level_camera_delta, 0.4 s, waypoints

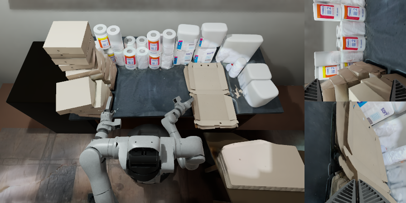R 345 1287 700, 62 39 68, 55 -84 -2, 2. L -282 1079 539, 3 35 93, -1 94 -35, 119. Camera 1370, 0 89 46, 100 0 0

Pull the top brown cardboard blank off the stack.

R502498499499500499498
